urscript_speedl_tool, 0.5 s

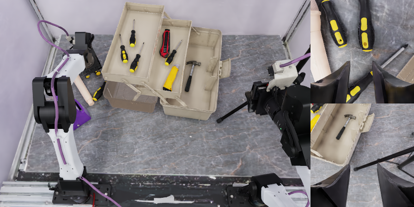R 281 656 411, -15 34 93, 99 0 16, 46. L -294 890 681, -16 81 57, 90 -11 42, 33. Camera 962, -2 87 50, 100 3 0

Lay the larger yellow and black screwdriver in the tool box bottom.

speedl(in_tool([0.000, 0.000, 0.000, 0.00, 0.00, 0.00]), a=5) # right
rq_move(124) # right
speedl(in_tool([-0.009, 0.004, 0.018, 0.07, -0.01, -0.01]), a=5) # left
rq_move(163) # left
